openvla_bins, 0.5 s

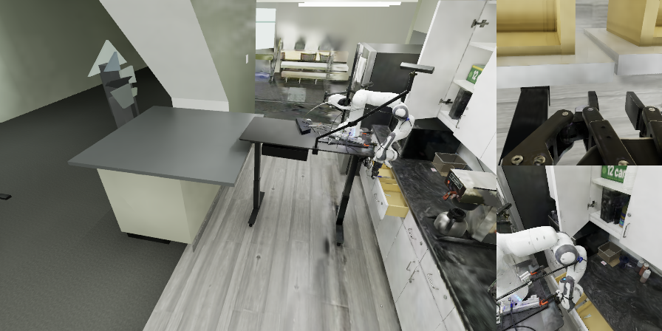R 1192 113 2407, -14 90 42, -20 39 -90, 34. Camera 1355, 0 -84 -54

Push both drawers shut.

128 133 131 128 128 128 95
